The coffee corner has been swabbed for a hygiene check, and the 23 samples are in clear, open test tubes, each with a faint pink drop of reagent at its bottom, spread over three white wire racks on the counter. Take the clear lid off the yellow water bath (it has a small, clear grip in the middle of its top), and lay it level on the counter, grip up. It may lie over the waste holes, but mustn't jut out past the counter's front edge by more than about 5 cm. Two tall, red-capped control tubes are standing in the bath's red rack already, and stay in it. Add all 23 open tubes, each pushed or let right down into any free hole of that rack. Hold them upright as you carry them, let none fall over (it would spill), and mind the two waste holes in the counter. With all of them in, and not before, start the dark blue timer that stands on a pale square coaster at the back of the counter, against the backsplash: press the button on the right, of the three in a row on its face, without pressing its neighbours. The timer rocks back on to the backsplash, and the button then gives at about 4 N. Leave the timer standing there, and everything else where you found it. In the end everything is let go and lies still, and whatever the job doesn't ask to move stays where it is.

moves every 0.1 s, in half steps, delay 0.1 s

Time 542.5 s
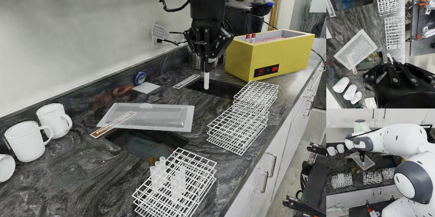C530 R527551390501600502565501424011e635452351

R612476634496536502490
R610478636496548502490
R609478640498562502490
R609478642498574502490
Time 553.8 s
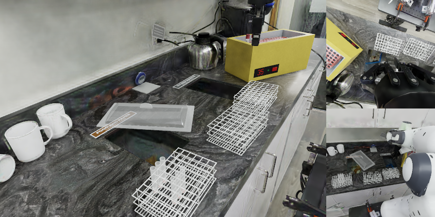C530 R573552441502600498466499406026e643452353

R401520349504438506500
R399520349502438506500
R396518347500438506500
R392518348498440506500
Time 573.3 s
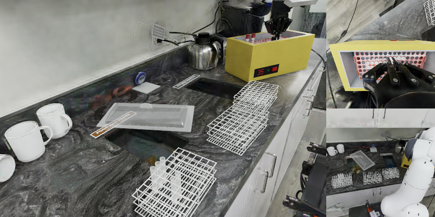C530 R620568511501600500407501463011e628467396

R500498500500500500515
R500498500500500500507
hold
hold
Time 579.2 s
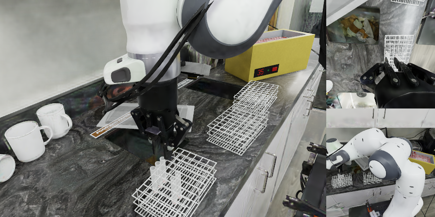C530 R496581345500600499582499443026e603462355

R496504502
R496502502
hold
hold
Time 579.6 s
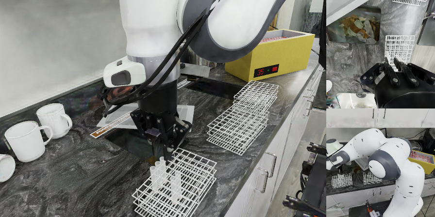C530 R496582345500600500582500443026e602463355

hold
hold
hold
hold
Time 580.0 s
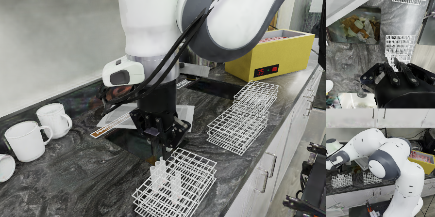C530 R496582345500600500582500442026e602463355

hold
R502510500
R502518500
R500528500
R500534500
R500534500
R500534500
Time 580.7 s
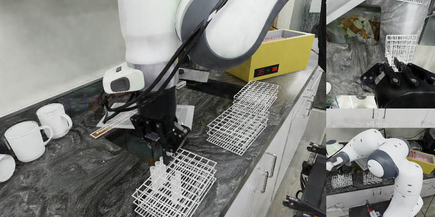C530 R496586345500600500582500442026e600464356

R502526500
R502520500
R502512500
R504506500
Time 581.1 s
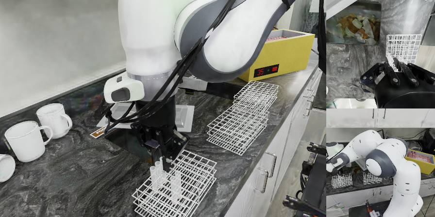C530 R495590345501600500582499442026e598465356

hold
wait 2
R504500502
R504500502
R506500502
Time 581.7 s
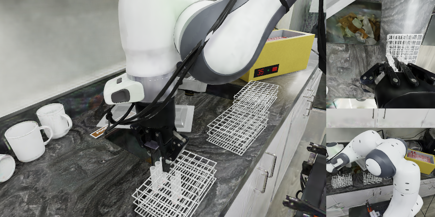C530 R495590345500600500582500442026e598465356

R506500502
R506500500
R504498502
R504496502
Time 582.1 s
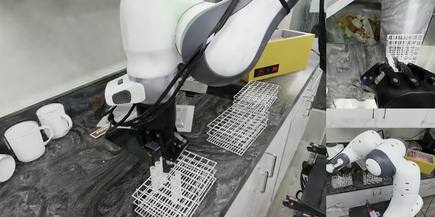C530 R495591345500600500582500442026e598465356

R502494502
R502494502
R502494502
R504496500
R504498500
hold
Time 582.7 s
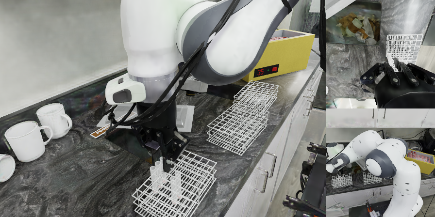C530 R495590345500600500582500442026e598465356

hold
hold
hold
R500500500500500500473
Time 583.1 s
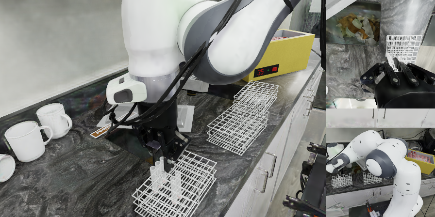C530 R496590345500600500582500443026e598465356

R500500500500500500473
R500500500500500500477
R500500500500500500486
R500500500500500500488
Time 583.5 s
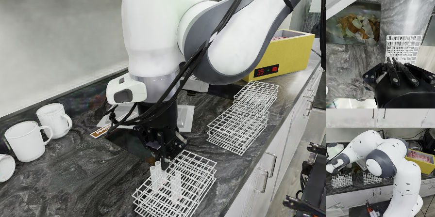C530 R496590345500600500582500443011e599465356

R498500500500500500488
R498500500500500500488
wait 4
R500482494
R501462490
R501444490
R505430488
R505424488
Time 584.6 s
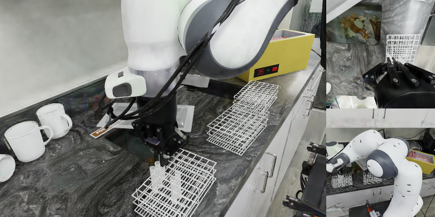C530 R495586345498600501582502443011e600464355

R505422488
R503422488496500494490
R503422488496500494490
R508400493496500494490
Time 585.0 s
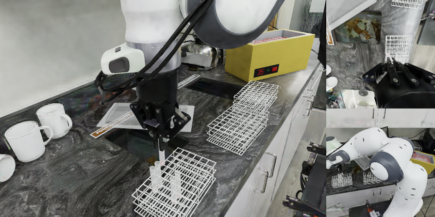C530 R496575345498600503582503442011e606460354

R512378499494498496490
R543386543494506496490
R574404585494514496490
R603436623494520496490
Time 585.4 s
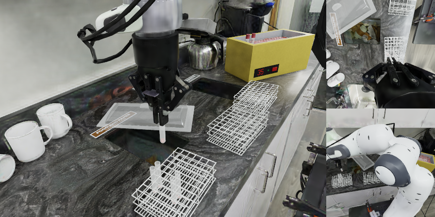C530 R498560348499600503579503439011e613457352

R623462641494522496490
R633478645494522496490
R637482640494522498490
R634482634494522500490
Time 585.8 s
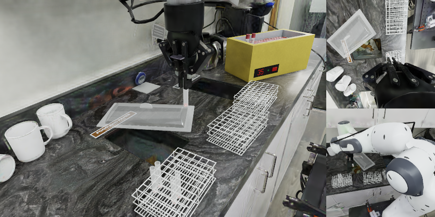C530 R513553371500600503570502428011e627453352

R632480631494522500490
R630478631494520500490
R628478629494520500490
R626478631494530500490
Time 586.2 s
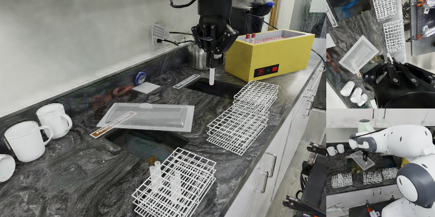C530 R531550395500600503558502419011e638452350

R624478633494538500490
R622478635494554500490
R621478637496564500490
R619478640498574498490
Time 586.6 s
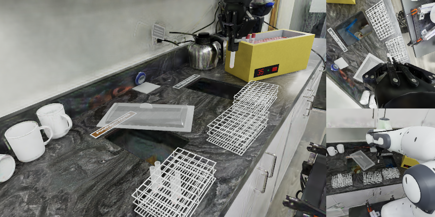C530 R550547417499600501538501407011e645452349

R615480640498578498490
R613478640498582498490
R609474644498582498490
R607472648496582496490
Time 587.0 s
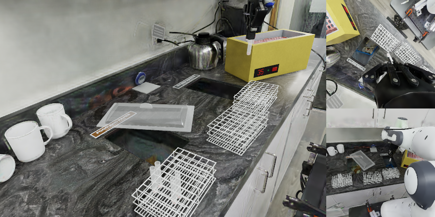C530 R569544438498600502497502400011e647452349

R604476655496582496490
R602480661494586494490
R601484665494588494490
R601490667494576494490
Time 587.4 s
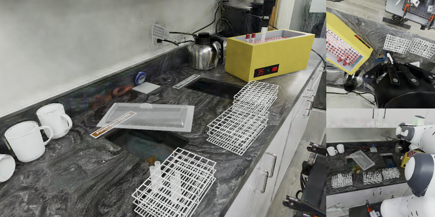C530 R587540460498600503454501411011e645452354

R599494669494566494490
R599496669492558497490
R597500669492556499490
R593500668492554499490
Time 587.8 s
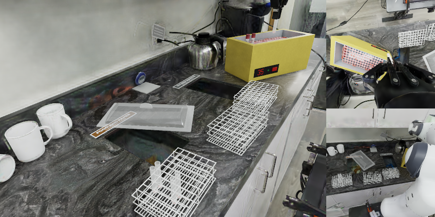C530 R605538482500600503426502433011e640453366

R591502666492554499490
R573524647492546501490
R558544630492540501490
R529568592492524501490
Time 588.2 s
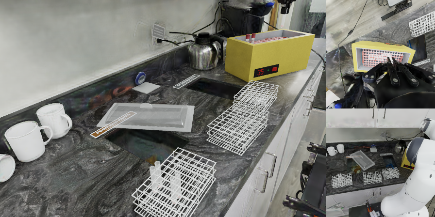C530 R622538503500600503411501455011e635458381

R509580562494512500490
R493574537494504500490
R488562527
R488548521
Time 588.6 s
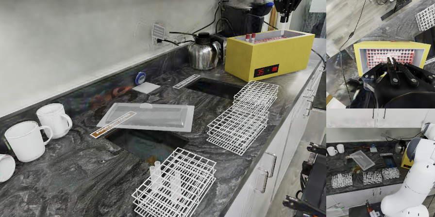C530 R626548510502600500407501462011e632463391

R487540519
R489534515
R489532513
R489528511
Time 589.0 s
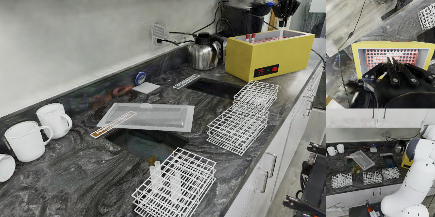C530 R625552511502600500407502463011e631464393

R489526509
R489522509
R489520509
R489518509
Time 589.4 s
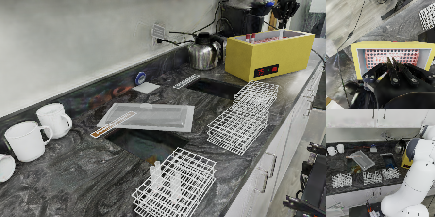C530 R625553511502600500407502463011e631465393

R489518509
R491516509
R494512506
R496504506
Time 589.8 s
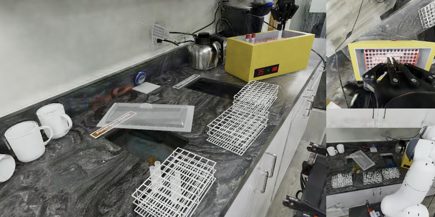C530 R624555512501600499407501464011e630465394

R498498504
R500494504
R500494504
R500494502
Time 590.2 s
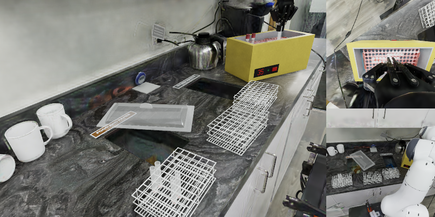C530 R624556512500600499407500463011e630466394

hold
hold
hold
hold
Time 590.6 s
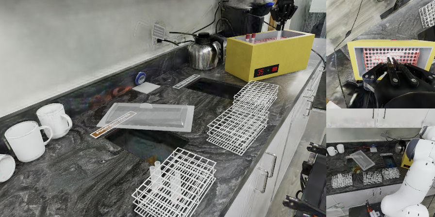C530 R624556513500600500407500462011e630466394

hold
R500502498
R502504500
R502508500
R502510500
R500512500
R500512500
R500514500
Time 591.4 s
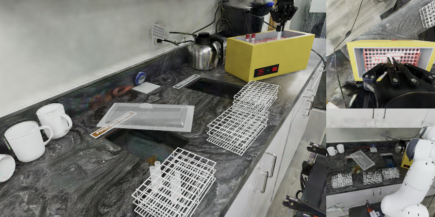C530 R624557513500600499407500462011e630466395

R500516500
R500518500
R500522502
R500518502
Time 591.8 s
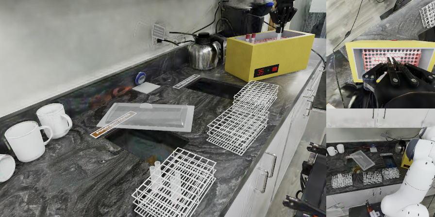C530 R624558512500600498407500462011e630467396

R500520502
R500522502
R500520500
R502524500
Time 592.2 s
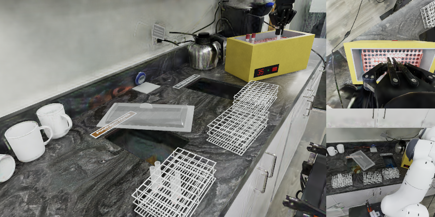C530 R624560513501600498407500462011e630467396

R502524498
R502524498
R500524498
R500524498
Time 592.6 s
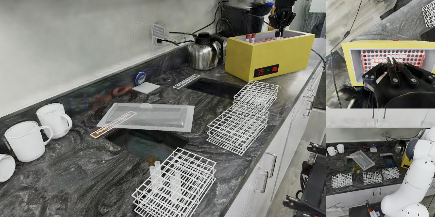C530 R624563513501600498407500462011e629468397

R500524498
R500524496
R500524496
R500522496
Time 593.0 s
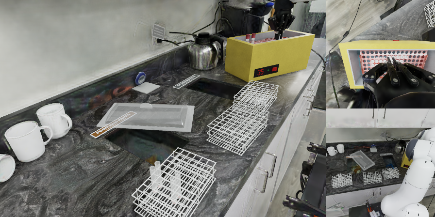C530 R624566513501600498407500462011e629468398

R502518498
R502512498
R502508498
R500506498
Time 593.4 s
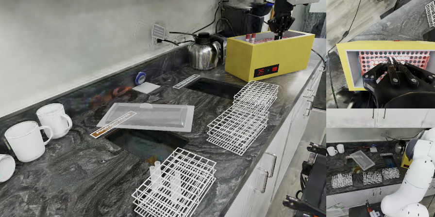C530 R624567513501600498407500462011e629469398

R500506496
R500506496
R500502494
R498498494
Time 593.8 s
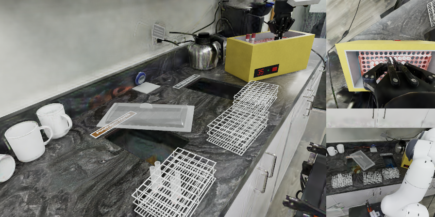C530 R624568513501600499407500462011e629469398

R498498494
R498498494
R500498494
R500498496
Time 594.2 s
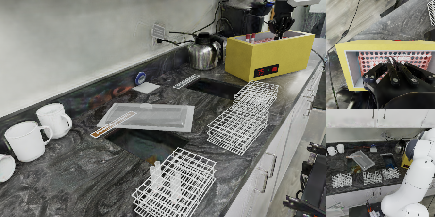C530 R624568513500600500407500462011e629468398

hold
hold
hold
R500498500500500500515
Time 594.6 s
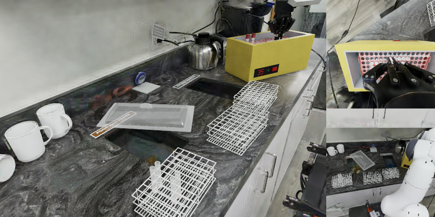C530 R624568513500600500407500462011e629468397

R500498500500500500515
R500498500500500500515
R500498500500500500507
hold
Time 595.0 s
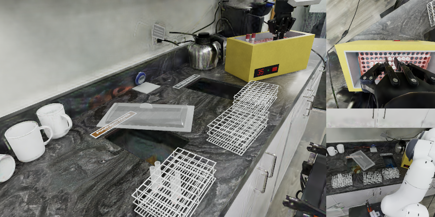C530 R624568513500600500407500462027e629468397

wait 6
R500474498
R500448498
R487408481500498500500
R475376464498494498500
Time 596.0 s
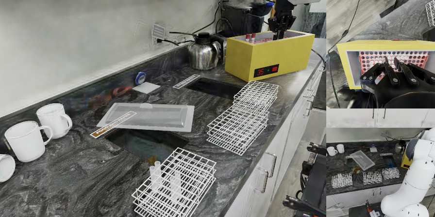C530 R624565512499600500407499462027e630466395

R444392422498476496500
R421420388500458494500
R403458357500448494500
R396484337500444494500
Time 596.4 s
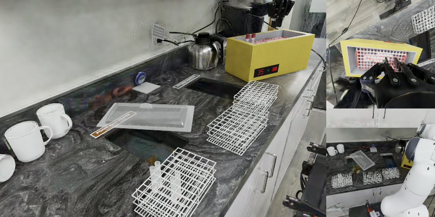C530 R614550503498600500413499451027e632461385

R397496329500444496500
R401500333502446498500
R404504337504452498500
R406508343506456498500
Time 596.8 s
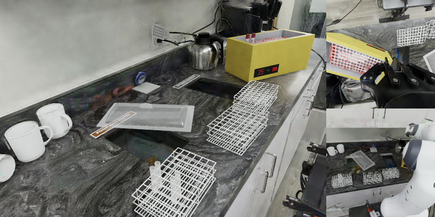C530 R595548478499600497430497428027e635454370

R404514347506462498500
R405518349508466497500
R403522353508472497500
R403522355508476497500
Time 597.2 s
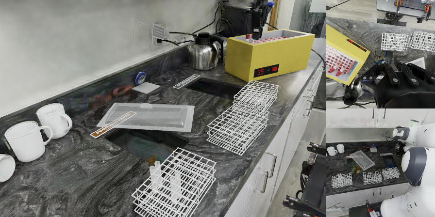C530 R577550453499600497448497415027e640452358

R401522357508478497500
R399520359506478500500
R395520361506478500500
R391520362504480502500
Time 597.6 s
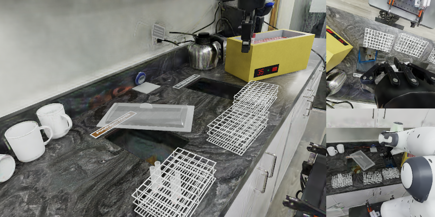C530 R561554430501600498462498407027e643452351

R389520360504476502500
R385520360504472502500
R383520360502456502500
R379522363502442502500
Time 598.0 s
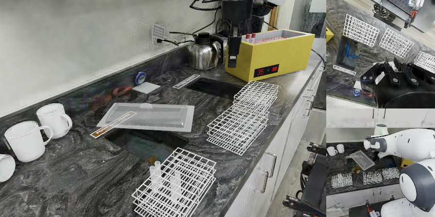C530 R545557406501600499479500402027e642452348

R375528363500430502500
R370528365498424500500
R362528368498420500500
R356528366498418500500
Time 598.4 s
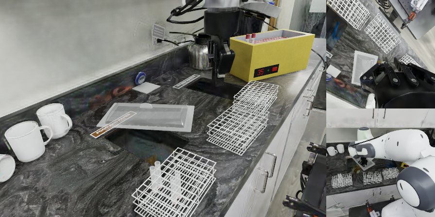C530 R530560382501600501515501401027e637452348

R354528368498418500500
R352530371498418498500
R361528382500426498500
R366528394500432498500
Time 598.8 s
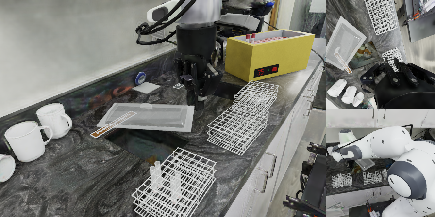C530 R513563360500600500554501416027e625454351

R383534412500438498500
R398540429500442498500
R418554452500460498500
R434566471500478498500
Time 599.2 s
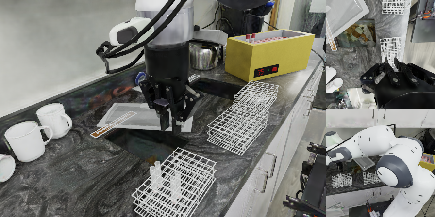C530 R501567344500600500578501437027e612457352

R449566488500490500500
R458562497
R464550501
R468540502
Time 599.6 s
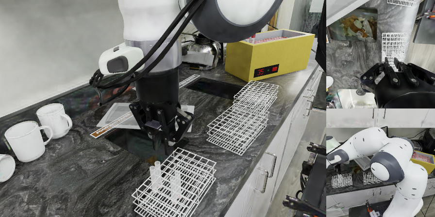C530 R497576341501600500582499443027e605461354

R470530504
R472524504
R474520504
R474518504
